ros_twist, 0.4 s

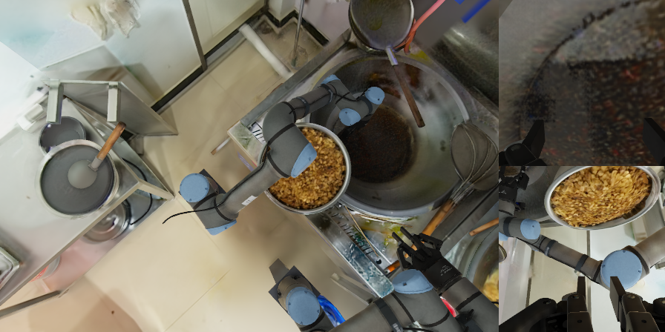R 359 -274 489, 18 83 -53, -98 21 0, 24. L 732 22 -58, -19 -16 -97, 98 -10 -17, 87. Camera 60 48 1380, 13 14 -98, 73 -69 0

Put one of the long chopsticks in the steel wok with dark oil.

right_twist: {linear: {x: 0.000, y: 0.000, z: 0.000}, angular: {x: 0.00, y: 0.00, z: 0.00}}
right_gripper: {position: 0.024}
left_twist: {linear: {x: -0.064, y: 0.159, z: 0.163}, angular: {x: 0.08, y: -0.08, z: 0.13}}
left_gripper: {position: 0.088}
